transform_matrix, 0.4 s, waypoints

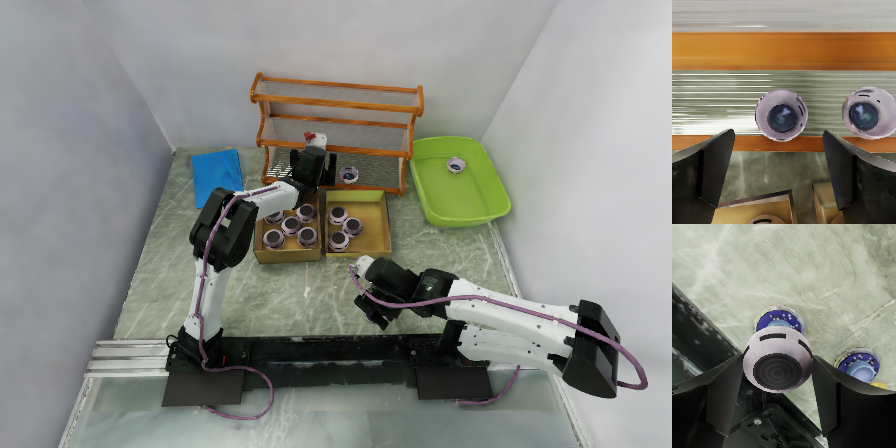R 105 -131 65, 26 34 -90, 79 -62 0, 64. L 549 45 96, 90 -9 -42, -11 -99 -2, 87. Camera -129 6 854, 53 -3 -85, -2 -100 2
right matrix: 0.557 0.788 0.263 0.105 0.710 -0.616 0.342 -0.131 0.431 -0.004 -0.902 0.065; gripper: 0.064
left matrix: 0.413 -0.106 0.904 0.549 -0.059 -0.994 -0.089 0.045 0.909 -0.017 -0.417 0.096; gripper: 0.087

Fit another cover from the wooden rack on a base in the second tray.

right matrix: 0.568 0.787 0.241 0.114 0.726 -0.617 0.304 -0.116 0.388 0.002 -0.922 0.038; gripper: 0.050
left matrix: 0.417 -0.106 0.903 0.575 -0.054 -0.994 -0.092 0.037 0.907 -0.011 -0.420 0.061; gripper: 0.088
